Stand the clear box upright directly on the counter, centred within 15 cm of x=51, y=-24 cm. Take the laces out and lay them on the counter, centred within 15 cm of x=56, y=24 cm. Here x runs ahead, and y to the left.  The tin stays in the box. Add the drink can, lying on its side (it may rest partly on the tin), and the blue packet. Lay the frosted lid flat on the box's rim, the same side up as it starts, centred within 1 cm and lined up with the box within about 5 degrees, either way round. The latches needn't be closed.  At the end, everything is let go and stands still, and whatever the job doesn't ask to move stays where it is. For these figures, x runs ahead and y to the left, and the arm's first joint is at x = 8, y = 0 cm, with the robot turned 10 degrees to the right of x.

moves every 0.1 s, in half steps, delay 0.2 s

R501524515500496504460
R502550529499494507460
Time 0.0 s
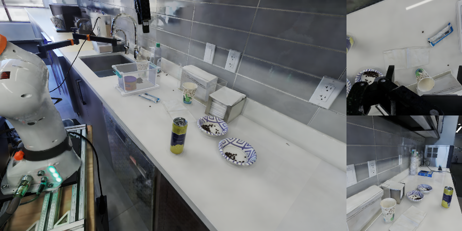C535 R475527420507598518468485593088e375477337

R503570544500490509460
R504582554501488511470
R504582559504486512480
R502580560505486513490
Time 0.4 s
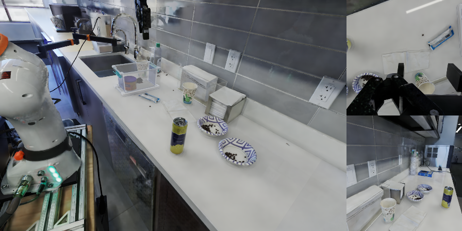C535 R475535424503599516466485593054e379475339

R501576563505486513500
R500572564504486512500
R500570568504486512500
R499570571504486512500
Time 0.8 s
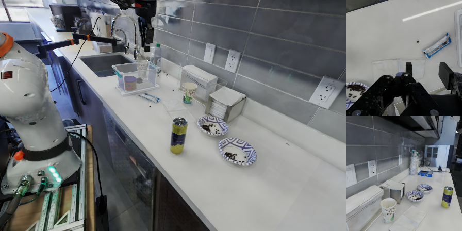C535 R475547431495599516462483591044e386472343

R496566574503486514500
R495562577503486514500
R497556583503486514500
R497552588505486513500
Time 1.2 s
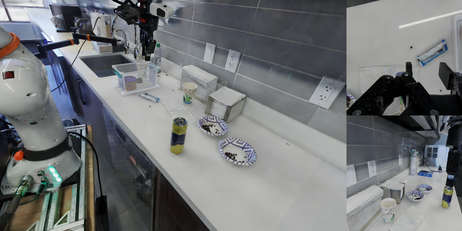C535 R474558440488598515458481589044e395470349

R494548591505486513500
R493546594503486514500
R492542597503486514500
R492540600503486514500
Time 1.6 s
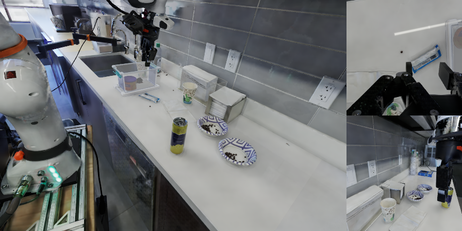C535 R472567450482597514454479586044e405469356

R490536600503486514500
R489534603503488514500
R489530603503488514500
R487528604503490514500
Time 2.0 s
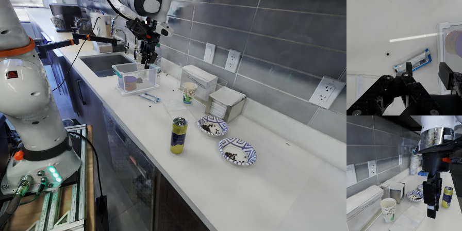C535 R469574462475596512449477583044e416471364

R487526604503490514500
R485524605500490513500
R484520599499492514500
R485516587498494513500
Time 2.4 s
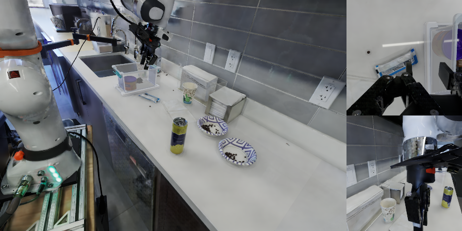C535 R466579475469594511446473579044e425474373

R488510572496494509500
R496502548495496507500
R497498538494498506500
R498496530494498506500
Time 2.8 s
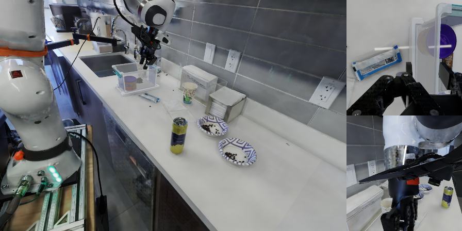C535 R464582487464593511444469577044e432479380

R497496529496498505500
R496498527496498505500
R495498525495498503500
R496498522495498503500
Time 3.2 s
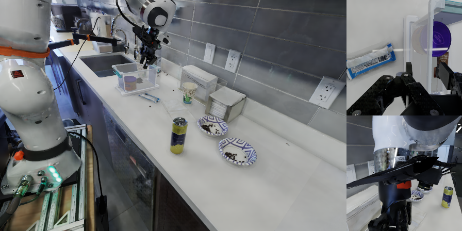C535 R463583491462592510444468576044e435481384

R496498522495500503500
R497496520495500503500
R499496514495500503500
R499494507
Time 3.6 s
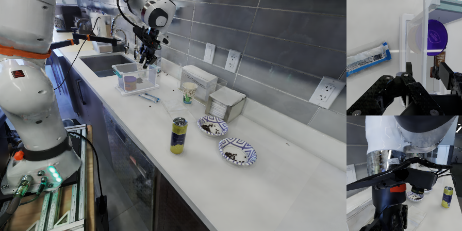C535 R462583494461592509443468576044e436483386

R502492504
R501492502
R500492500
R500492500
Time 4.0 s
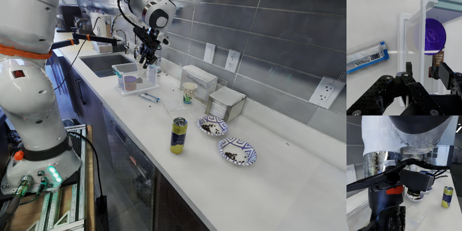C535 R462584495460591509443468576044e437484387

R500494500
R501496502
hold
hold
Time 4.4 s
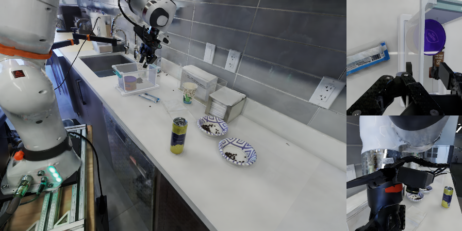C535 R462583495460591507443469576044e438484387

hold
hold
hold
hold
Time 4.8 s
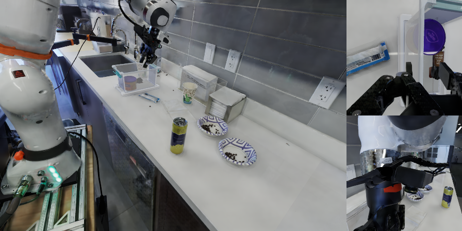C535 R462583495460591507443469576044e438485388

hold
R488524499
R476548501
R468568503
R466578504
R473568505
R483552502
R489540501
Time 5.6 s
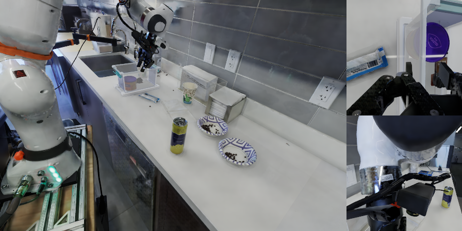C535 R457592495458591505443470576044e439486390

R492532502504502495500
R496524502504502495500
R498516501
R500510500503502496460
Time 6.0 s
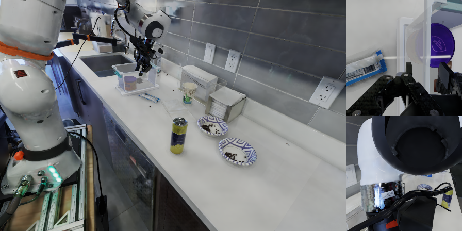C535 R455597496458591505443470576044e439487391

R502508499503502496460
R504508498503502496460
R502508499503502496470
R502506499503502496480
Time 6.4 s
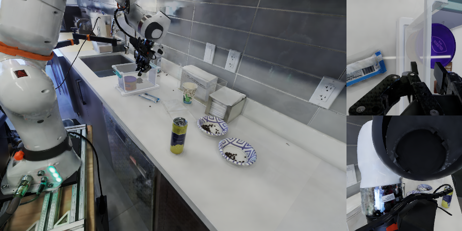C535 R455597496459591505443470576020e439487391

R501504497503502496489
R501504497502502499489
R501504497502502499489
R500504496
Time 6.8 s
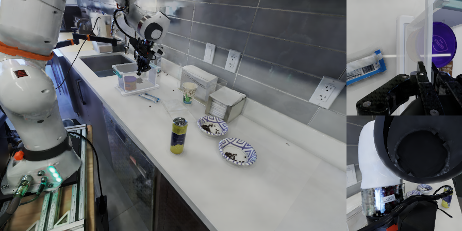C535 R455598496460591507443469576011e439487391

R500502496
R500502496
R500502496
R500486496
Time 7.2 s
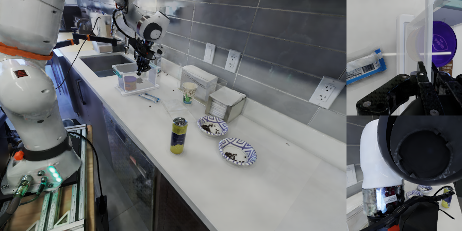C535 R455598496461592507443469576010e438487391

R500468496
R500450496
R499434498
R497434499
R496438500
R494448501
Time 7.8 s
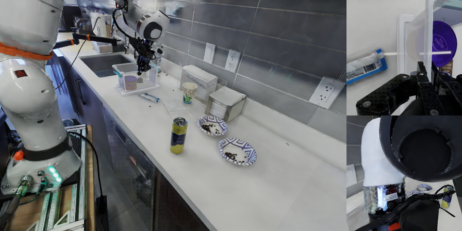C535 R456596496461592508444470577011e438486390

R494456501
R495460503
R496464505
R497470506
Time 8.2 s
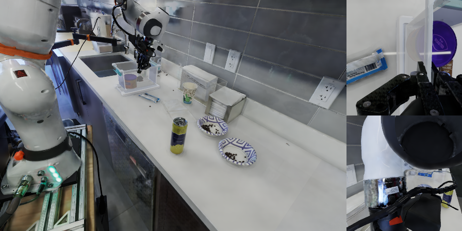C535 R455593495461592507443470577011e437485389

R498484505
R498496505
R499504503
R499506503
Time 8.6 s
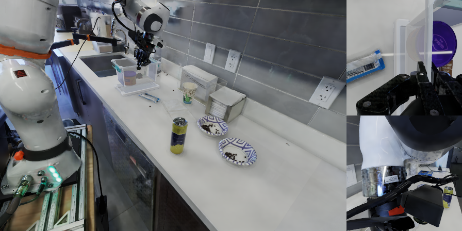C535 R455589495460591507443469577011e436484388

R499506503
R499506503
R499506503
R500504504
R502502504
R502500504
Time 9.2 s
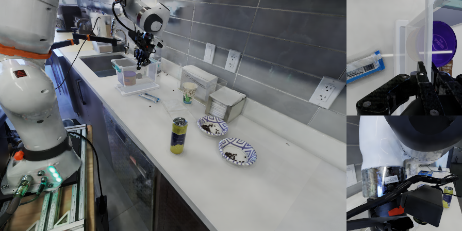C535 R455589495460591507444469577011e436484388

R502500504
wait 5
R523498479500486500490
R543494457500474500490
R551494446500468500490
R565494434499460498490
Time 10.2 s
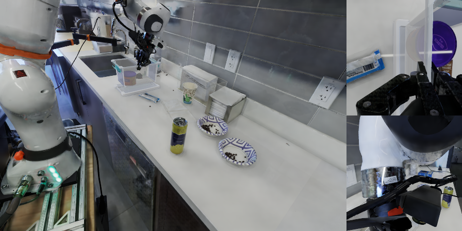C535 R456589495459591506442469575011e437485388

R568494428499456498490
R562494433499458498490
R565494430499456498490
R567494426497454499490
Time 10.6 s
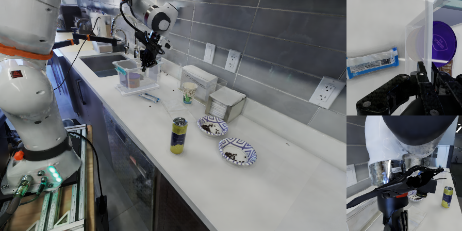C535 R465588486458591500430468564011e440485386

R563496431497456499490
R566496429497456499490
R568496428499454498490
R565494430497456499490
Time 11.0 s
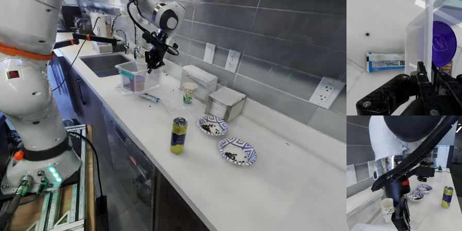C535 R474587476459591492419468550011e442485385

R567494426497456499490
R571492424497454499490
R567492430497456499490
R569492430497456499490
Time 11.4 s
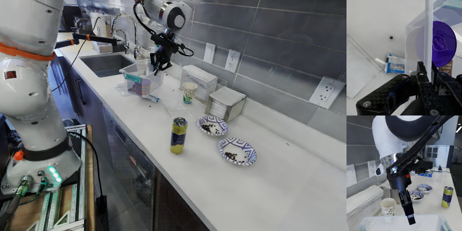C535 R484586467462591485411468533011e445486384

R573492428497454499490
R566492433497456499490
R571492433496454500490
R575492433496452500490
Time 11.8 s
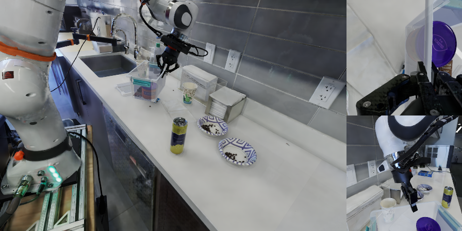C535 R493585458466592478406469515011e447487382

R570494440496456500490
R575496440496456500490
R581498439496454500490
R573498446496458500490
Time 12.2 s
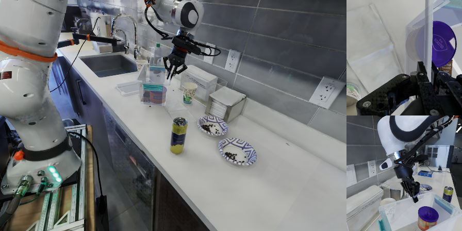C535 R503584450471592472405469497011e449488382

R578498447496456500490
R583496447496454500490
R579496452494456501490
R583494452494456501490
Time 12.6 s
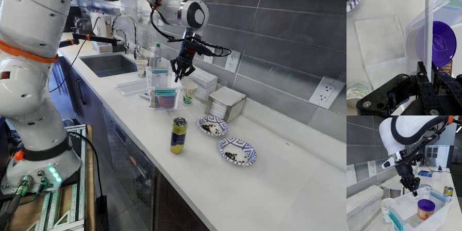C535 R514584444478592468407470478011e452489381

R587496451494456501490
R587496451494458501490
R589496446494460501490
R591496441494462501490
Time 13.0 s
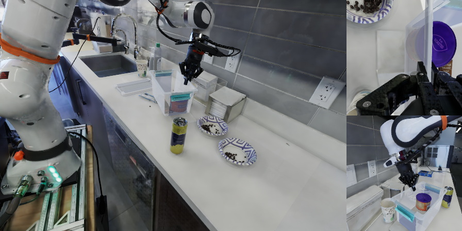C535 R526584438484592464413470462011e455492381

R591496441496464500490
R587496434495472498490
R582496429495478498490
R579496427496482497490
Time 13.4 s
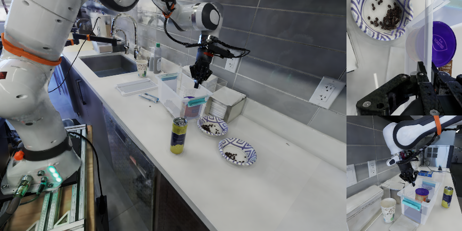C535 R538584430488592462419469450011e458494380

R574498422496486497490
R572498419496488497490
R568498419496490497490
R567498417496492497490
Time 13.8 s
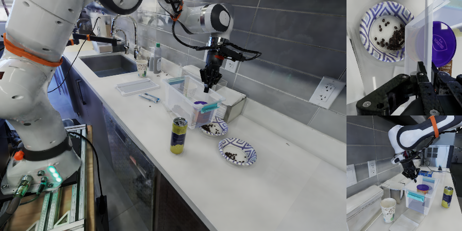C535 R547584419489592462420469448011e461495377

R569498416495494496490
R567498417495494496490
R569498416495492496490
R570498418495492498490
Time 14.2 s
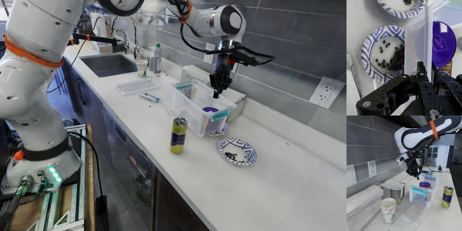C535 R555584407488592462419469450011e463496373

R570496418495492498490
R571496417495492498490
R571496415495490498490
R569496416495490498490
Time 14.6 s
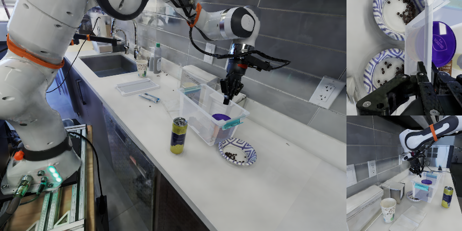C535 R564584396488592463419469451011e466498370

R566496415495490498490
R565496414495490498490
R565496414494490497490
R561496409494490497490
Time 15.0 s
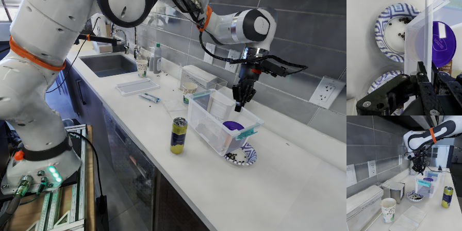C535 R572585383488592463418470451011e470501367

R557496407492490498490
R553494408493490499490
R538494405493488499490
R525494401495488498490
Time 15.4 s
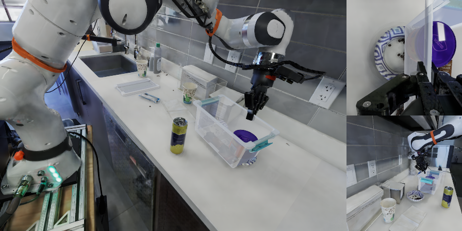C535 R578585371488592463418470451011e473503363

R511494401494488497490
R487494403492486498490
R461490405493486499490
R442486411491486500490
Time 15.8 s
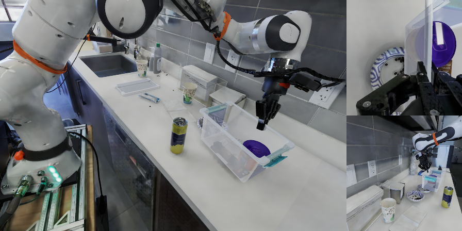C535 R582586357489593464418471451011e473503359

R426492415491486500490
R417502420493484499490
R414512423493484499490
R424528438493484499490
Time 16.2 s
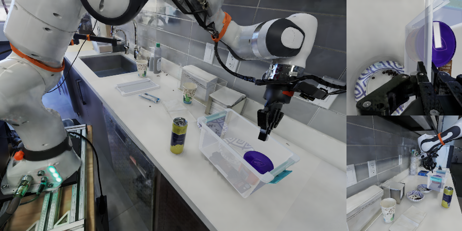C535 R576587347489592463419470450011e468497354

R439536453493486499490
R455538467493486499490
R469526476493488499490
R479520482492488498490
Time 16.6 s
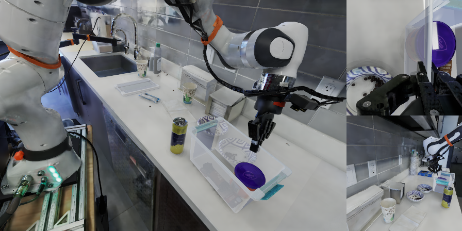C535 R568593340489592463420470448011e464491352

R486514482492490498490
R489510483494492497490
R492510484494492497490
R493508483494494497490
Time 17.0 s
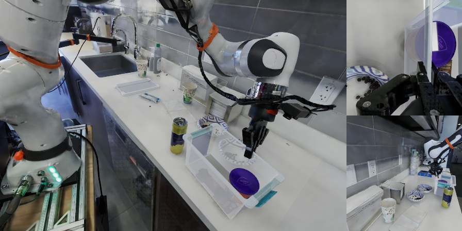C535 R566598340489592463421469447011e463491352

R494510485494494497490
R496512484492494498490
R497512486492494498490
R499508485491494496490
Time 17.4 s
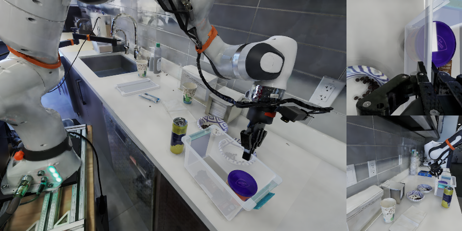C535 R566600340489592463421469446011e463491352

R500504487493494495490
R500502487493494495490
R498500488494494497490
R498500488494494497490
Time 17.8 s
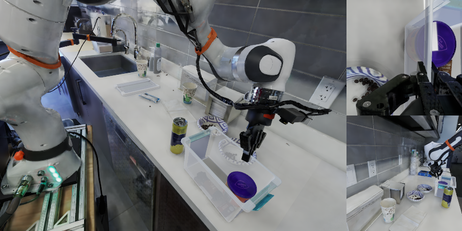C535 R566601340489592462421469447011e464491352

R498500488494494497490
R497500490494494497490
R494498494
R494496497
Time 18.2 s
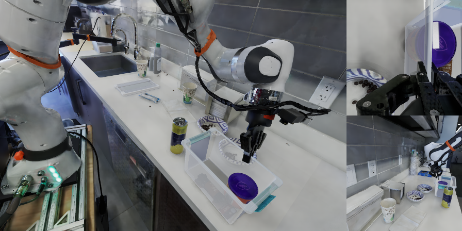C535 R566601338491592461422469446011e463491352

R495496498
R495496498
R497496499
hold
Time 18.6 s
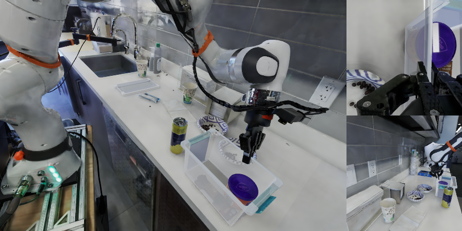C535 R566601338492591459422469445011e463490352

R503496501
R503496501
R503496501
R503498501
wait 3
R503498501501502502529
R503498501501502502529
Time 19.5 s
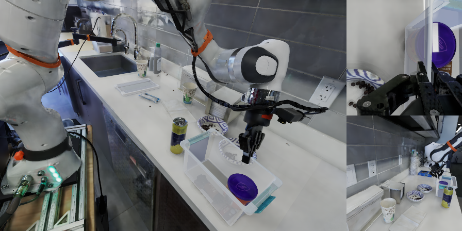C535 R565601338493591459422469445011e462490352

R503496501501502502528
R499498503501502502518
R497480515502500504509
R498458526
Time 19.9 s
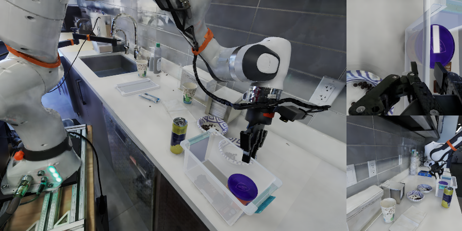C535 R566599338493591459422470445039e462490352

R491446530
R486442533501500506500
R460466514502500508500
R438490494501502511500
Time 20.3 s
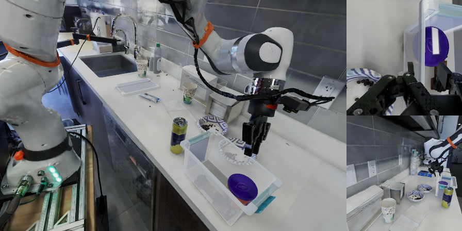C535 R567591340494590457422469446040e460488353

R418512478501502511500
R404522467500500513500
R404522465499500512500
R412520467500500509500
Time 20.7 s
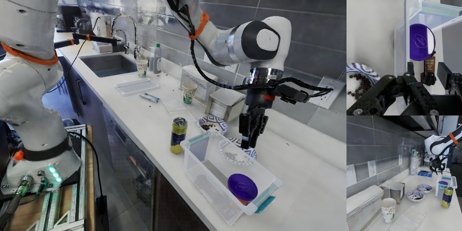C535 R559588338490589456422466448040e455484353

R426516471499498507500
R448516482
R459516486
R464516487
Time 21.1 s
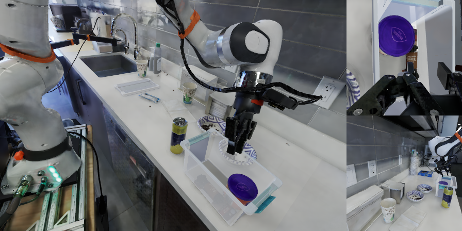C535 R549588334486588454423461449040e450481353

R468518487503498501500
R471518488
R476518488503498501500
R477518490
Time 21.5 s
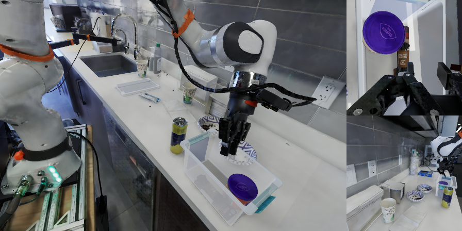C535 R544588332485587453423460450040e447479352

R479518491503496501500
R480516492
R486516494
R491516496
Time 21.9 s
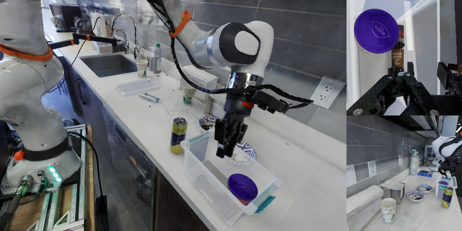C535 R542589331484587453424459450039e445478352

R495516498
R496516497
R497516499
R497514499
